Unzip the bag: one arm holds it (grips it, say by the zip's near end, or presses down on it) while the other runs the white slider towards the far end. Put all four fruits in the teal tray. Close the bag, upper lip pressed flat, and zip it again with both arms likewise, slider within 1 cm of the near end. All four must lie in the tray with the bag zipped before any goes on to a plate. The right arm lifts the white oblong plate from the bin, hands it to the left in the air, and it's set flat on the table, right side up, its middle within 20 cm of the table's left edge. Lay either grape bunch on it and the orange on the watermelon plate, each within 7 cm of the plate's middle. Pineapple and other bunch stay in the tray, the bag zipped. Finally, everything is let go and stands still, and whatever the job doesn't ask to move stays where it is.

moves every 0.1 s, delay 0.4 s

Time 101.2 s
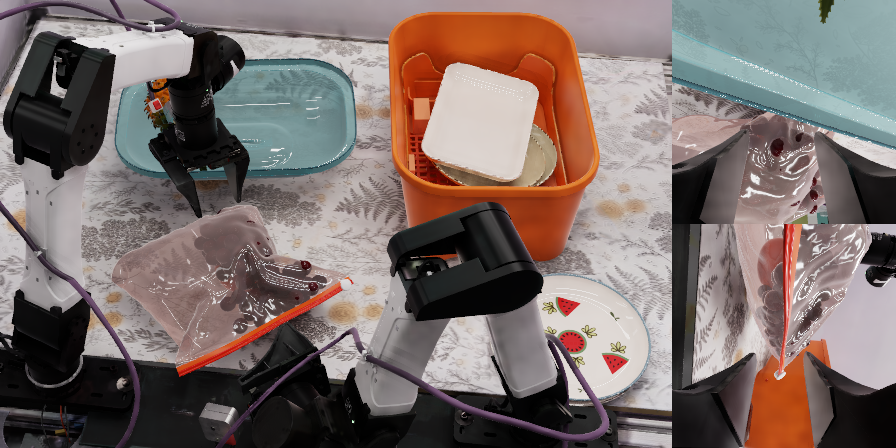C548 R486766446450522584485402516042 L458770506502600495587501549054

R508489510501502505500
R507490509501502504500
R507491509500501504500
R507490509500501504500
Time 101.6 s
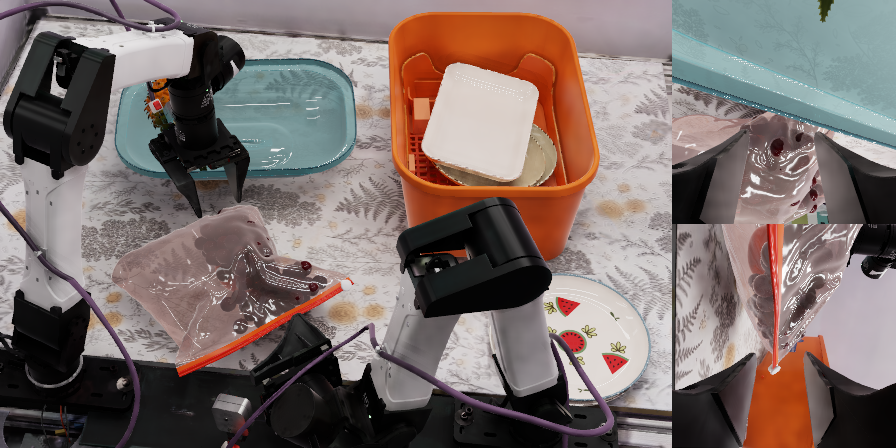C548 R489764448450519584487402514042 L458770506502600494587501549054

R505491508500501504500
R502493506499501503500
R499494504499501503500
R498495504499501503500
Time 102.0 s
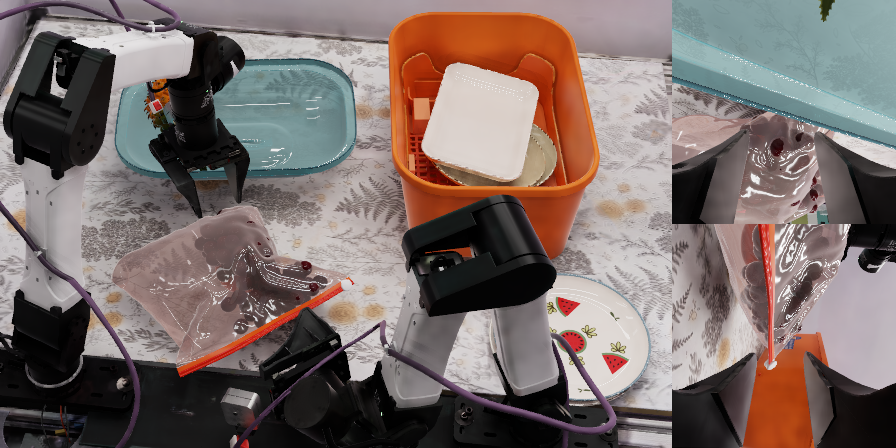C548 R492763450450517585488402513042 L458770506502600494587501549054

R499496504
R499497504
R499497503
R498497501
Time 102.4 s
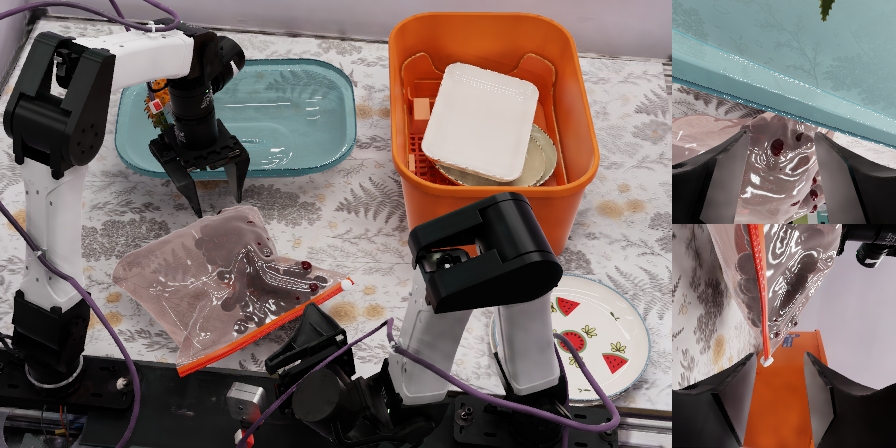C548 R492762450450517585489401513042 L458770506502600494587501549054

R498498500
R498499500
R498501500
R498501499
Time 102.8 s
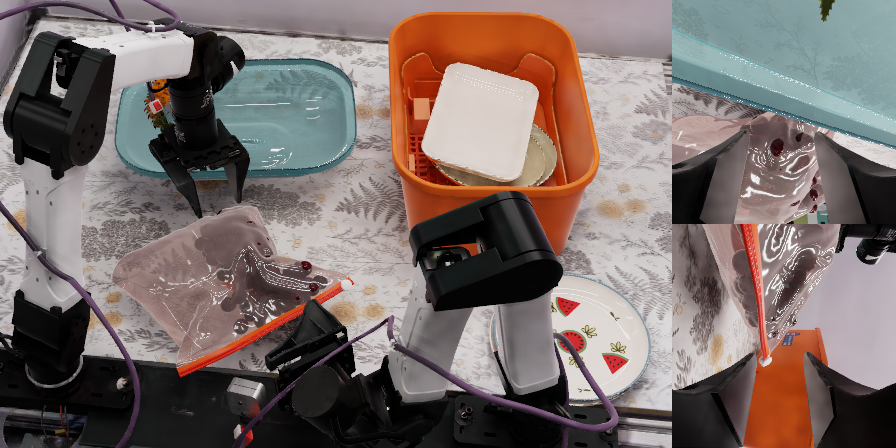C548 R492761451451516586491401513042 L458770506502600494587501549054

R498501499
R498501499
R498501499
R498501499
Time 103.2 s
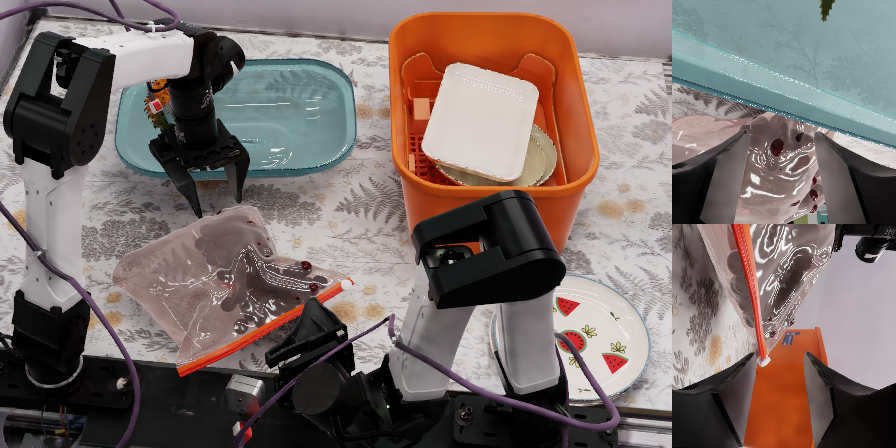C548 R492761451451516586491401513042 L458770506502600494587501549054

hold
hold
R495499507500497500500
R491498513500496500500
R490498517500495500500
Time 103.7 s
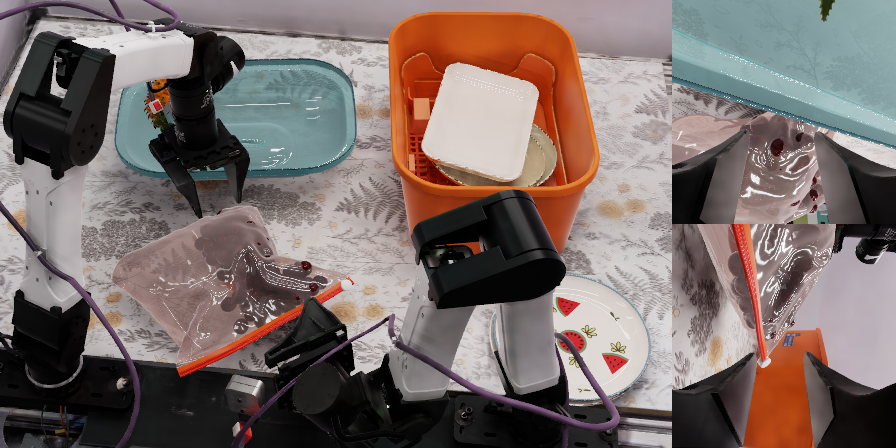C548 R492761451450516585491401514042 L458770506502600494587501549054

R491500515500495499500
R491501511501495498500
R493502508501496498500
R495503506501497498500
R495503506
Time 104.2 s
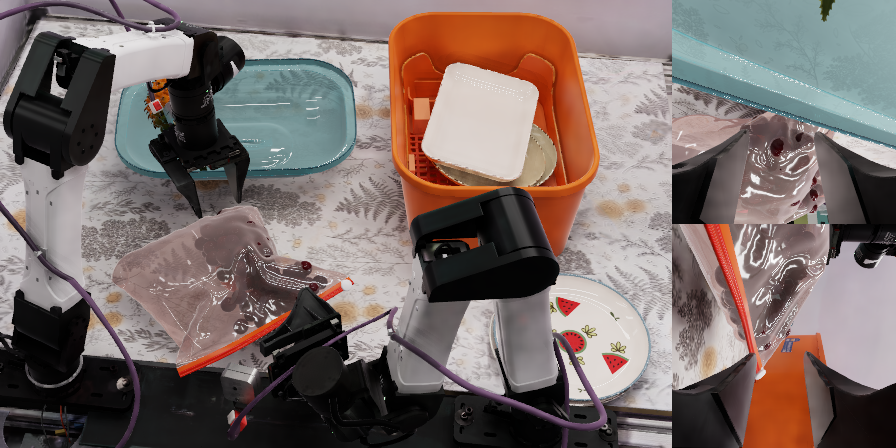C548 R489760456448516584493401514042 L458770506502600494587501549054

R494501507
R493501509
R492500509 L502499498
R492499507 L502499497
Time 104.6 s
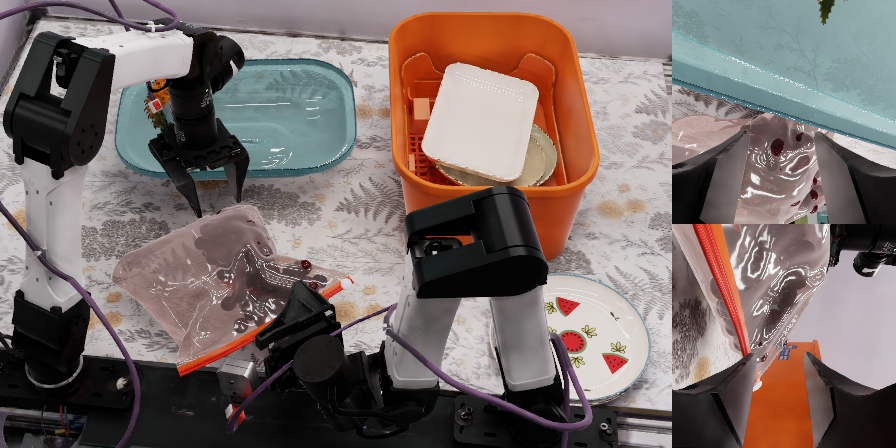C548 R488760458447516583490401513042 L458770506502600495587501549054

R491498504499498503500 L503499497
R491497502499498503500 L503499496
R491497502499498503500 L503499497
R491497502499498504500 L503499497
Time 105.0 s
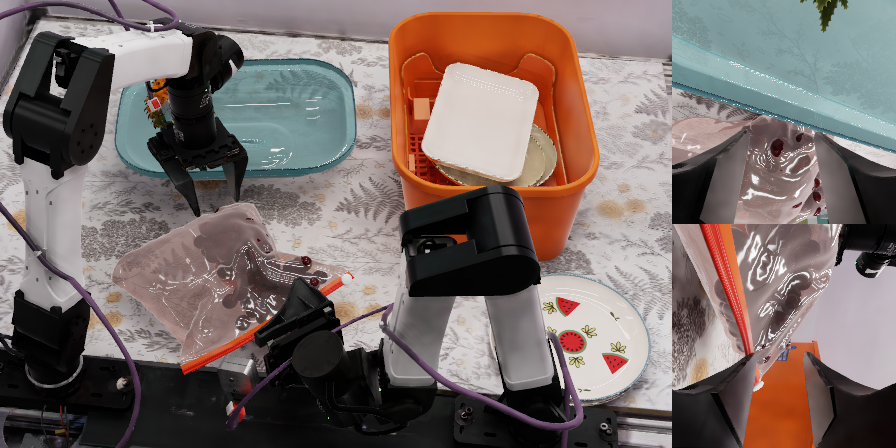C548 R488761460448517584487402512042 L457770507501600496587501549054

R491497502499498504500 L503499497
R491497501499498504500 L503499497
R491497501499498504500 L503499497
R491497501498498504500 L503499497
R491497501498498504500 L503499497
R491497501498498504500 L503499497
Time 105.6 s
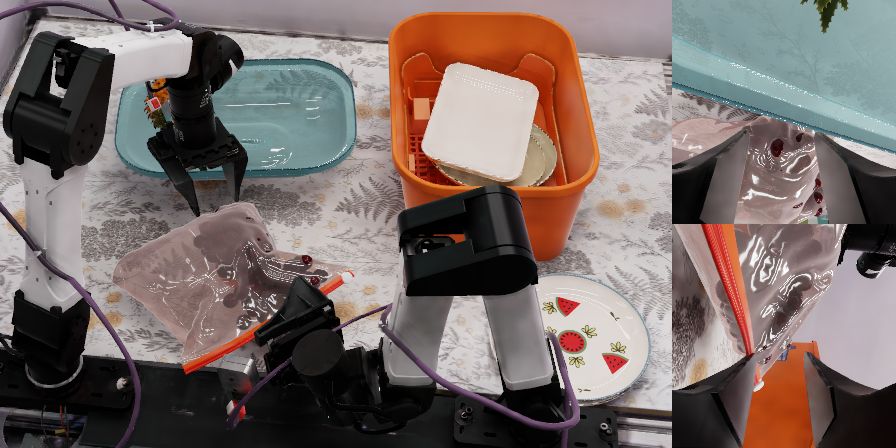C548 R488762460448517584487402512042 L457770507501600496587501549054

R491497501498498504500 L503499497
R491497501499498504500 L503499497
R491492502499498504500 L503499497
R491487502499498504500 L503499497
R490483503499498504500 L503499497
R490478503499498505500 L503499497
R489475503500498505500 L503499496
R489474503500498505500 L503499496
R489479503500498505500 L503499496
R489483502500498505500 L503499496
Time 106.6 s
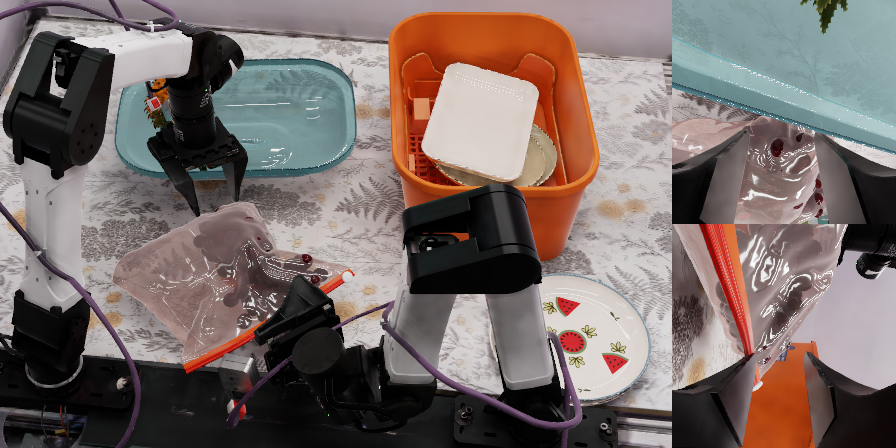C548 R488760461448518583487402512042 L457770507501600496587501549054

R489487501500498504500 L503499495
R488488501500498504500 L503498495
R489488501500498504500 L503499495
R489488501500498505500 L503499495
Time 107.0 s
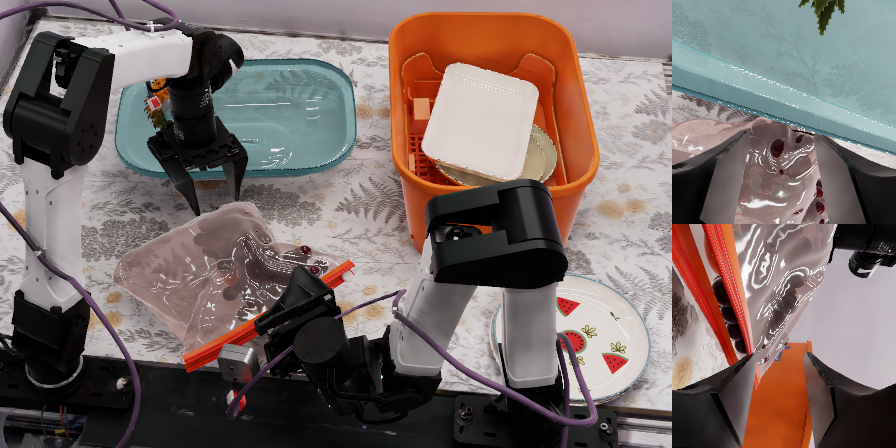C548 R488757461448517583488402512042 L457770507501600497587501549054

R489488501500498505500 L503499495
R489488501500498505500 L503499495
R489488501500498505500 L503499495
R489488501500498505500 L503499495
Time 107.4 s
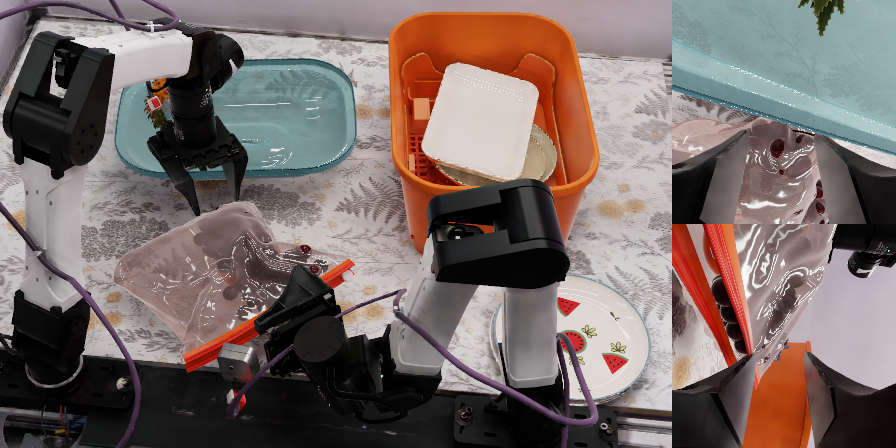C548 R488757461448517583487402512042 L457770507501600497587501549054

R489488501500498505500 L503499495
R489488501500498505500 L503499495
R489488501500498505500 L503499495
R489477503502498507500 L503499495
R490465504504498508500 L503499495
R488455507505498510500 L503499495
R486447508505498511500 L503498494497499499500
R483447511505498511500 L503498494497499499500
R480449512505497509500 L503498493497499499500
R478454513505496507500 L503498492496499498500
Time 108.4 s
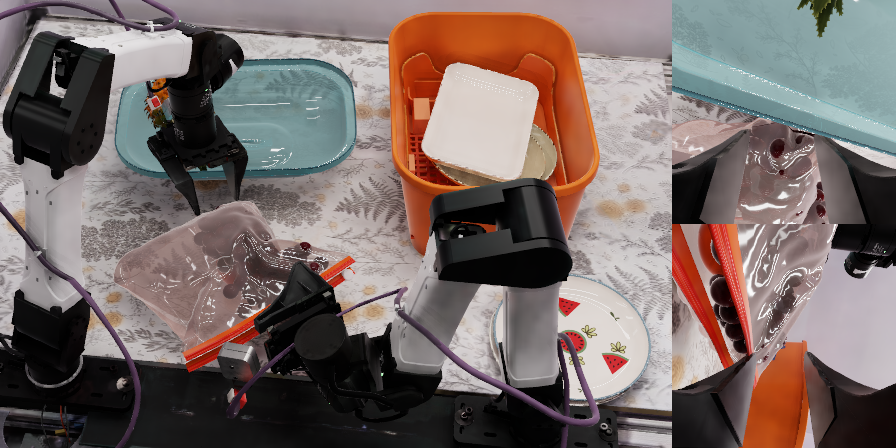C548 R488753462448515584487401509042 L457770508501600497587501549054

R477460513505495504500 L504498492496499498500
R477465513505494502500 L503498492496499499500
R478469513505495501500 L501499494
R483474507504494499500 L500499496
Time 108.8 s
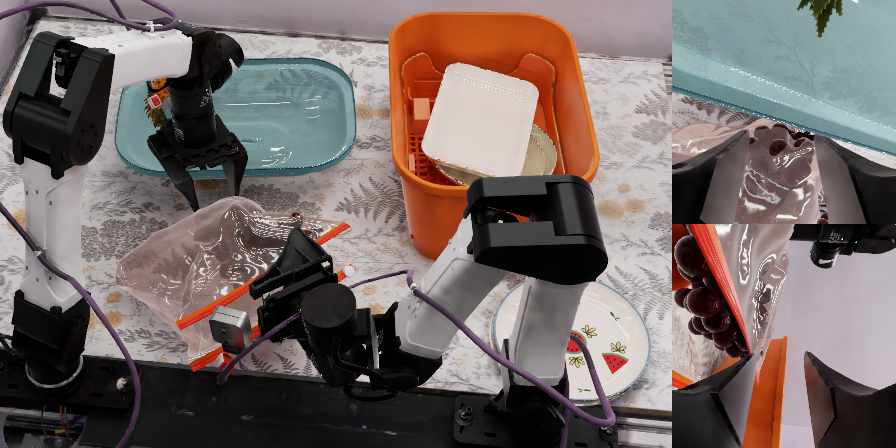C548 R485737467449504586498400504042 L458770508501600498587500549054

R488478501503495497500 L500499497
R499480489501495495500 L499500498
R507480481499497494500 L498500502
R510490474498498493495 L497501508504500502500
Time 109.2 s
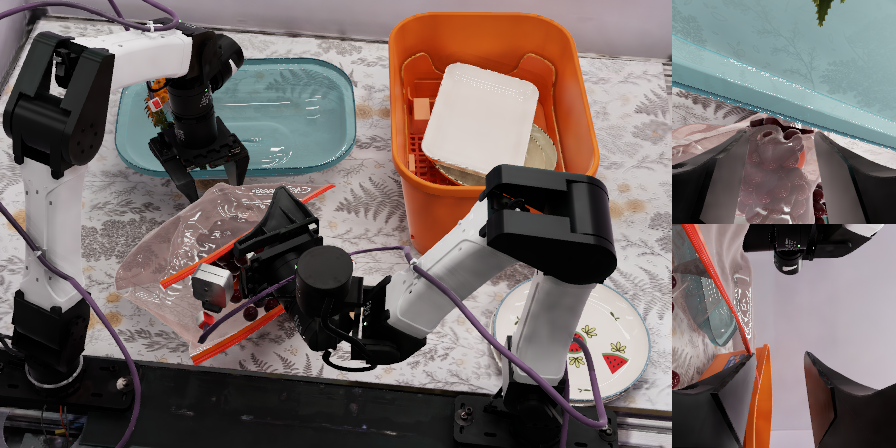C548 R481725471448496585505400499042 L459770506503600495587500550054

R511498470498499494495 L496502513506500502500
R510517473497501494495 L496502514506500502500
R510530479497502493490 L496502514506500502500
R512536483497503494495 L496502513506500501500
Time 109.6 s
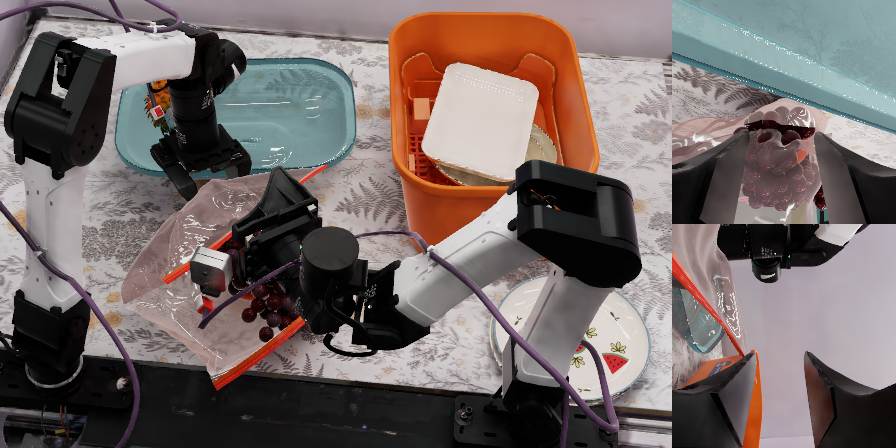C548 R482719468445496583504400498042 L459769502504599489587502549054

R511532489497503494490 L497502512505500501500
R510527490497503497490 L498501509504500501500
R509521491497503499495 L498501506
R509523491498503499490 L499500503
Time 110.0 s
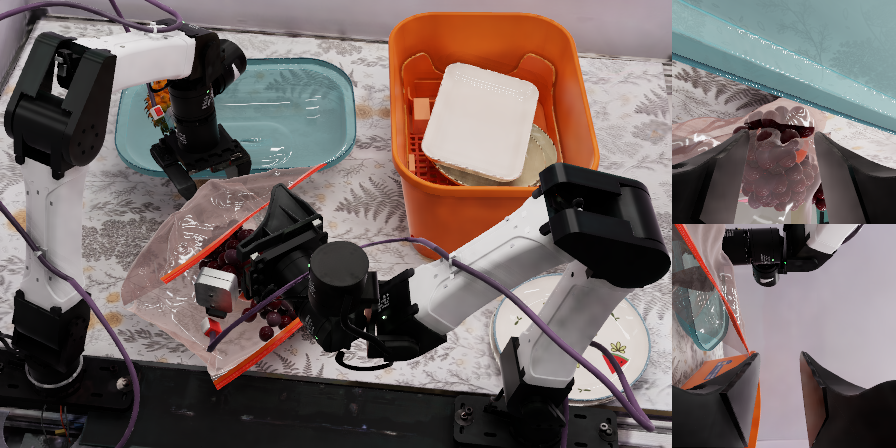C548 R483723460443500582499400500030 L459769503503600491587502549054

R508523491498502498490
R508521492498502499495
R509517492498502499492
R508517492498502500493
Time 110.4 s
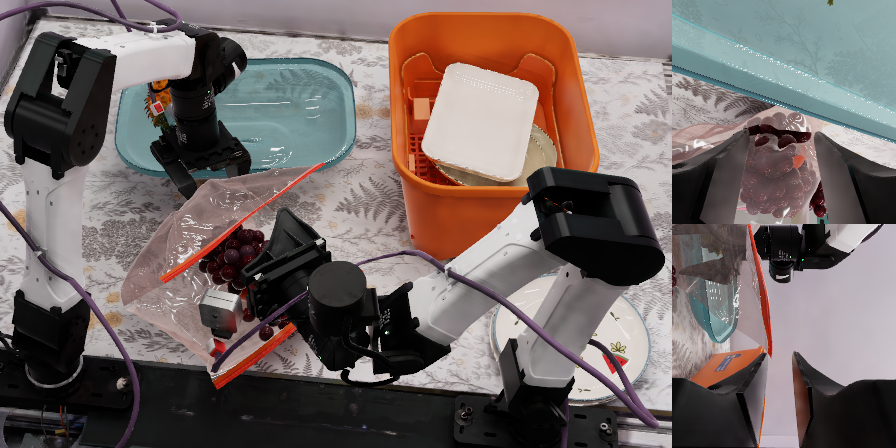C548 R484726458443502582498400501022 L459770505502600494587501549054

R509518492498502499495
R508516494499502499495
R508513495499502499495
R508510497
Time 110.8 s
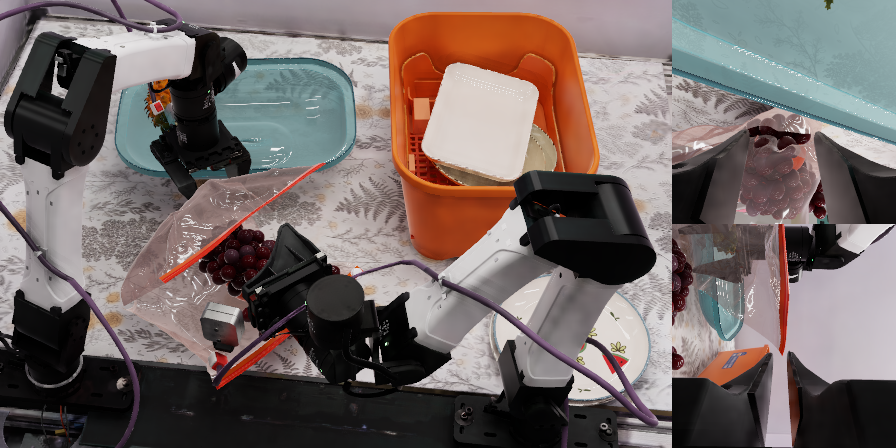C548 R484729457444503583498400502006 L459770505502600494587501549054

R507510497
R507510497
R507510497
R506509497499502499505
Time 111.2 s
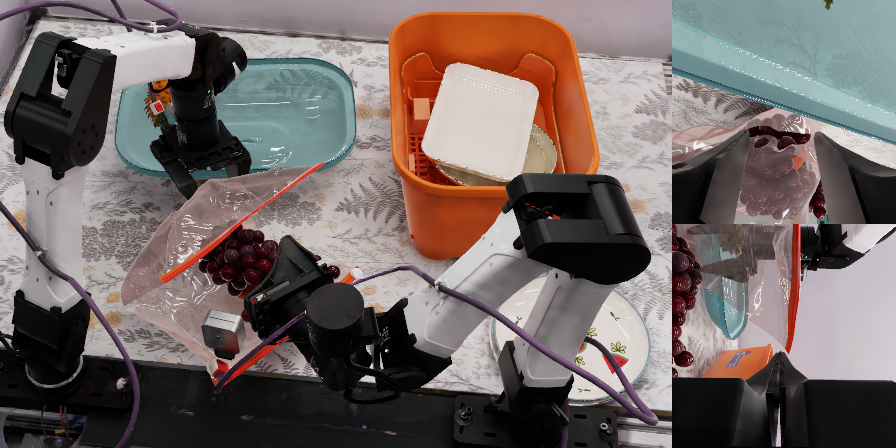C548 R484731456444503583498400502000 L459770505502600494587501549054

R504505498
R502502499
hold
hold
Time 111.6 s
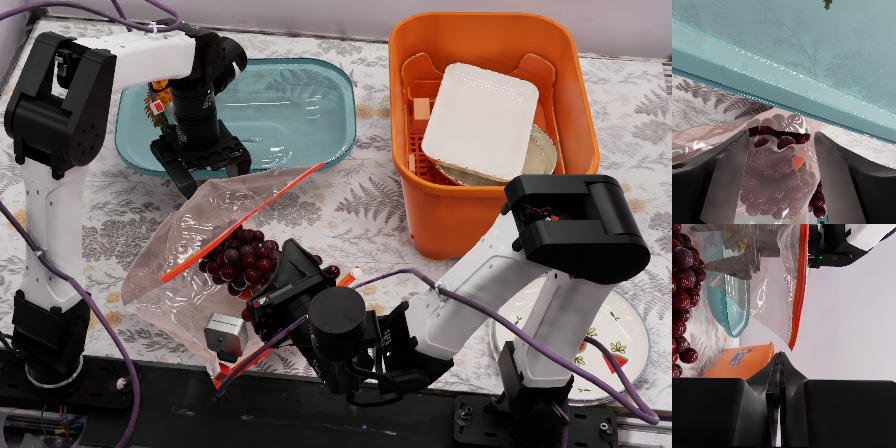C548 R486733455444504583497400503000 L459770505502600494587501549054

hold
hold
hold
R501503509501495499500 L495486504
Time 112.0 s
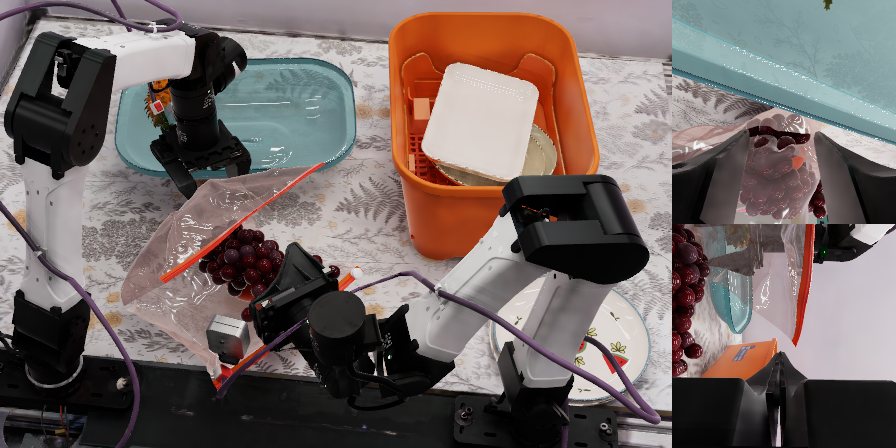C548 R486733455446504584498400504000 L459770505502600494587501549054

R503506519501491499500 L491472508
R504508527501487499500 L486460510
R500499522500489502500 L487469502
R487496518500488504500 L479472491499504501500
R476497516501489504500 L472473483501507501500
R476501517501490503500 L472472484503508501500
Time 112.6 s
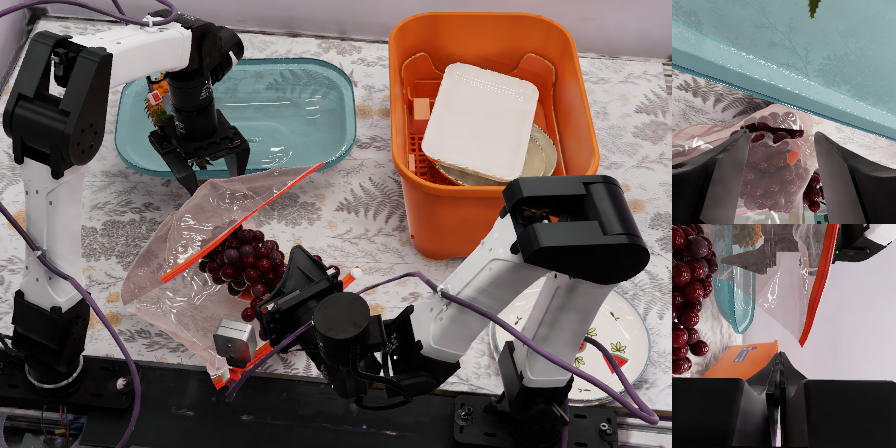C548 R490738461443507582493400504000 L458762511504600499586497551054

R472498520500493504500 L467469482509510500500
R466489518498494508500 L463473477512513500500
R467482515499495510500 L467484478509512501500
R467472515494496514500 L465484481512513501500
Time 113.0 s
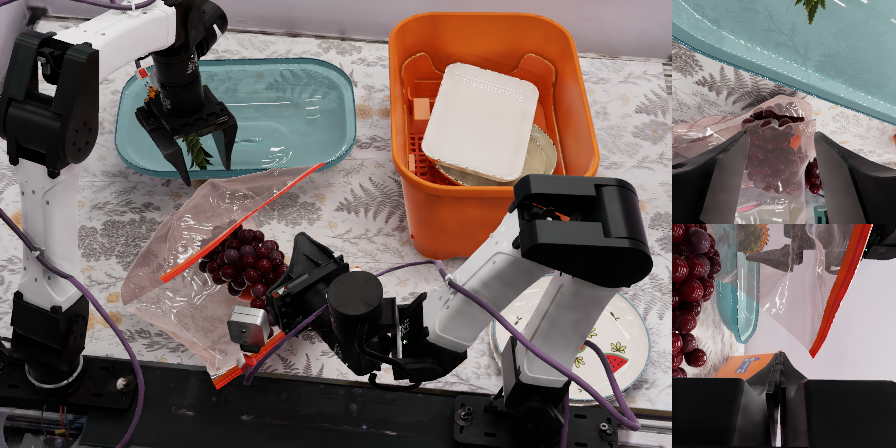C548 R487742467439510578491401505000 L452754511506600502587494548054

R471466514489496516500 L465485485515515500500
R474465514488497515500 L468491485513514501500
R475465515486497515500 L466487486515514500500
R475470515484497514500 L467484488517516499500
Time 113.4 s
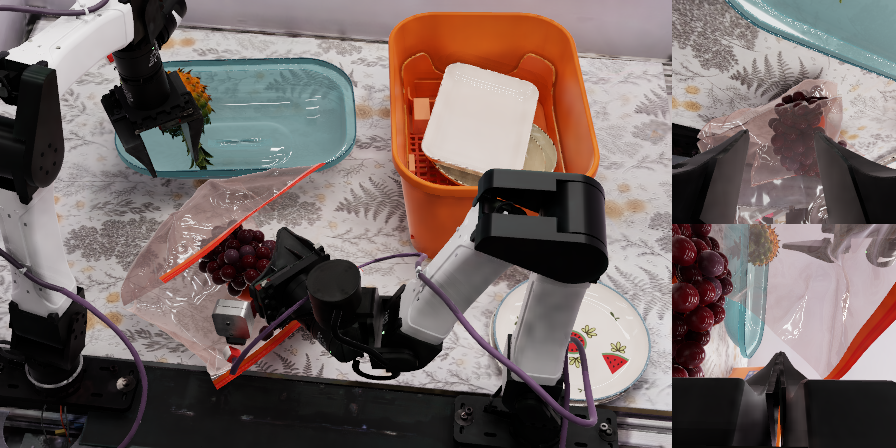C548 R480742471436510576494401508000 L442747505508599512591488539054

R477477513485497511500 L471490489514515499500
R476476514484497512500 L470488487515516498500
R476476514483497513500 L472487487516518498500
R478477514485498512500 L476490489514517498500
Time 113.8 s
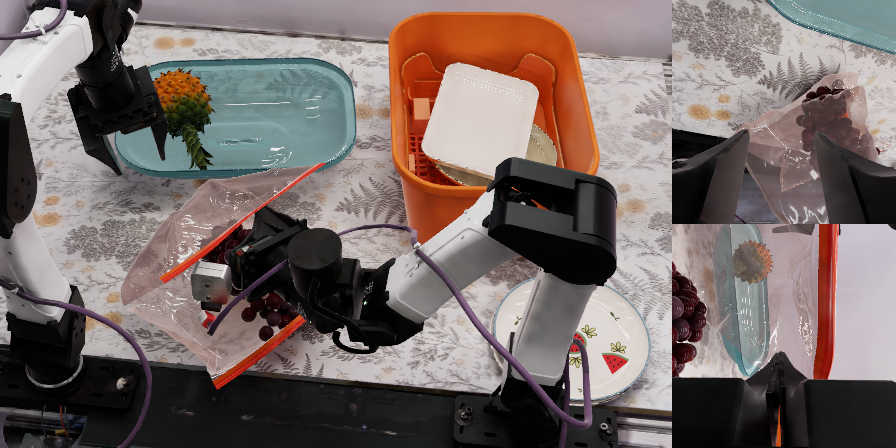C548 R473735475435512575506402521000 L430742501509596525594483529054

R475476517483498514500 L475486490517518497500
R471480518481497514500 L476484491518521497500
R476485515484497511500 L483491494514518497500
R474486517483497512500 L489489498516520497500
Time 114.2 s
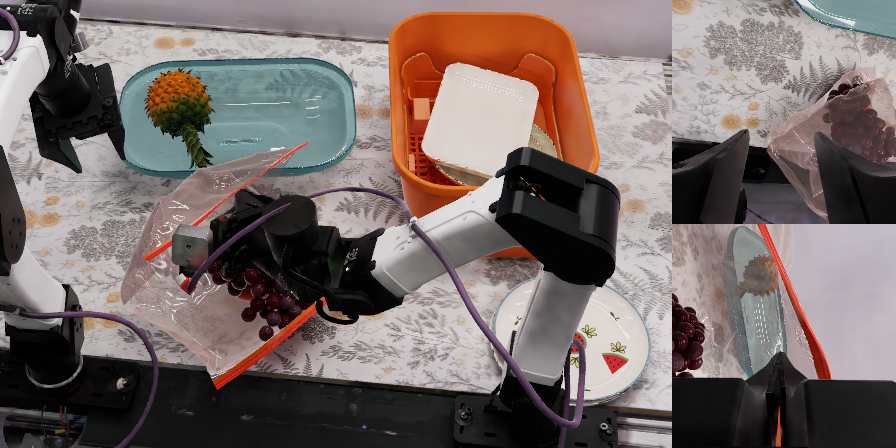C548 R468730478434516573515407533000 L420737497512592537596480519054

R473487517481497513500 L494488501517523496500
R466485522479497516500 L495486507520524495495
R464484525477498518500 L497484511522524495495
R464487524477497518500 L507481518525527496493
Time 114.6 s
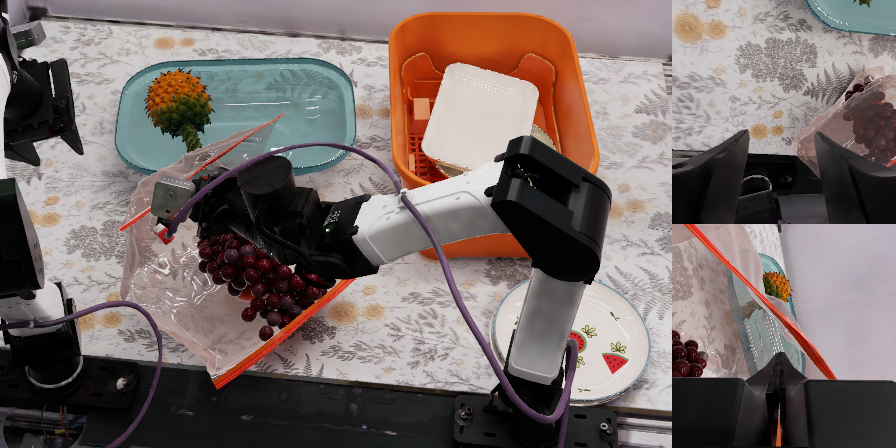C548 R461727483431521570524416549000 L411731496519584550597476504054

R464489523476497518500 L511479523527527496500
R474490515483497514500 L514478531528525495494
R484489508489497510500 L516478537528524495500
R492488502495497506500 L519479542528524495494
